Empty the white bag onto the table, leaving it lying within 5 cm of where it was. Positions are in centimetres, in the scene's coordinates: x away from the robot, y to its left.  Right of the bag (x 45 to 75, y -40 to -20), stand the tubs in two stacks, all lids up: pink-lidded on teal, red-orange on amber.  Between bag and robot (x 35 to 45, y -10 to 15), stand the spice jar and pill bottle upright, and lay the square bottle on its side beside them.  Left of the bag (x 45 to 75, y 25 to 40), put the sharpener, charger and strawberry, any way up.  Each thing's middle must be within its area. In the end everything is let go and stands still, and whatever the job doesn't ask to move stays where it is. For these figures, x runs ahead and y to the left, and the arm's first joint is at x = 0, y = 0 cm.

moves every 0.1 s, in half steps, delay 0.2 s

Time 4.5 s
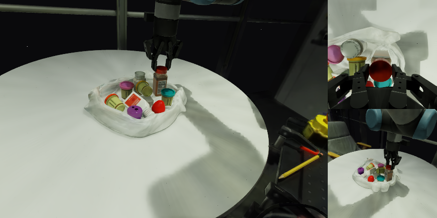C534 R504565409501600499591500541040

R498488502
R498490502
R498490502
R498492502
R498494502
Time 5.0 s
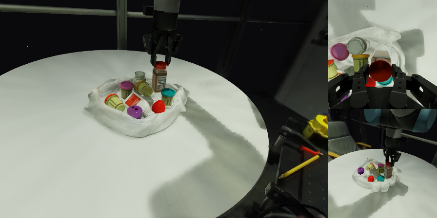C534 R503561408500600499591500541040

R498496502
hold
hold
hold
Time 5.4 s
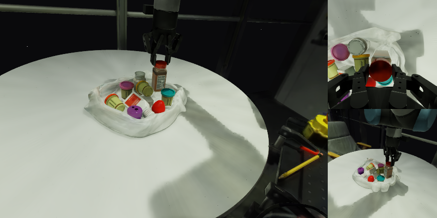C534 R503561408500600499591500541040

hold
R500480500
R500460500
R507422493
R516402487
R557432452
R593478424
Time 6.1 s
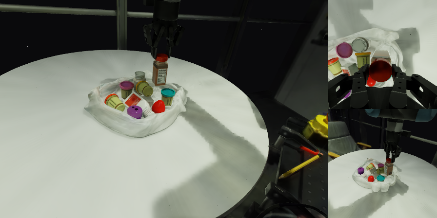C534 R504552407500600499591500541040

R622520401502500502490
R620526404
R619536406
R618542404
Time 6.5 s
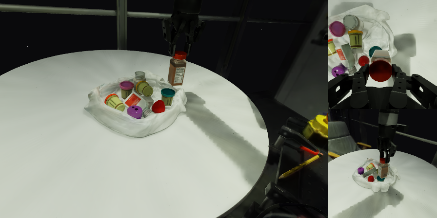C534 R519547394500600500591500541040

R617548406502500500490
R616552404
R600554419
R586556431
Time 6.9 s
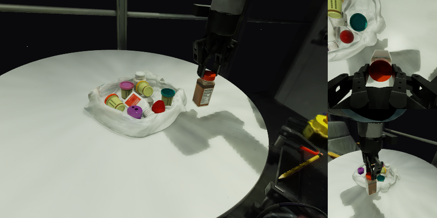C534 R540555376499600501591500541040

R552552461
R527548479
R506536497
R506532497
